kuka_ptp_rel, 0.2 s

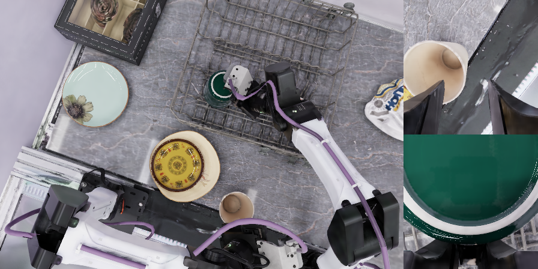R joints 36 120 87 -22 -29 -34, 362 51 63, 11 71 -70, 99 -16 -1, 15. L joints -92 91 80 -51 -24 -25, 40 -56 174, 38 -45 -81, -85 -51 -12, 44. Camera 149 86 878, 11 4 -99, 32 -95 0

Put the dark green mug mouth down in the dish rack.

R: PTP_REL {A1 -0.01, A2 0.61, A3 -1.39, A4 2.09, A5 0.00, A6 -0.06}
R: GRIP(0.0)
L: PTP_REL {A1 0.52, A2 -0.39, A3 -3.66, A4 4.16, A5 0.63, A6 0.41}
L: GRIP(43.9)
